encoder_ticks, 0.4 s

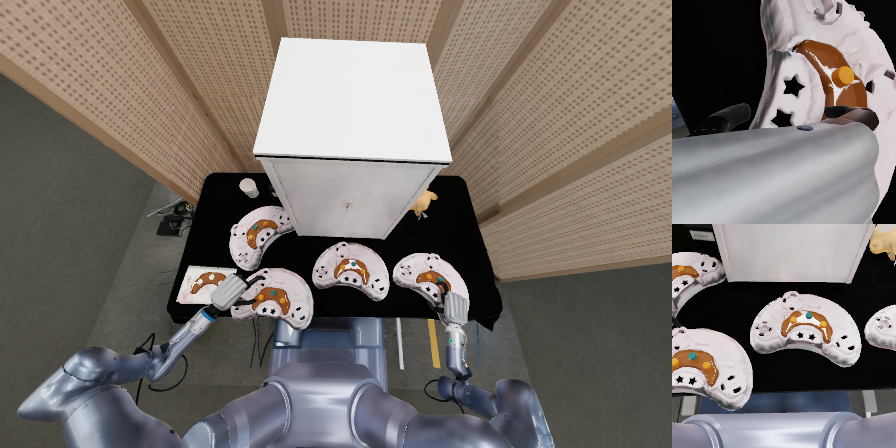R joints 0 -99 -5 -57 -69 86 7, 261 -439 43, 42 37 -83, 87 -41 26, 71, tips 4 91 125, -6 149 141, -14 88 86, -30 82 72, -47 87 67. L joints -20 -83 23 -70 100 93 -12, 271 250 128, 1 -58 -82, 89 -37 28, 74, tips -14 93 131, -8 152 141, 8 84 88, 24 83 75, 41 91 65. Camera 222 -24 901, 37 -1 -93, 0 -100 2
2053,916,1993,1395,1261,3023,2124,71,4,91,125,-6,149,141,-14,88,86,-30,82,72,-47,87,67,1819,1108,2309,1256,3187,3104,1917,74,-14,93,131,-8,152,141,8,84,88,24,83,75,41,91,65

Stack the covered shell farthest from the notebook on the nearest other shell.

2054,933,1995,1369,1259,3034,2112,27,3,91,125,-6,149,141,-14,88,86,-30,82,72,-47,87,67,1819,1108,2309,1256,3187,3104,1917,80,-14,93,131,-8,152,141,8,84,88,24,83,75,41,91,65
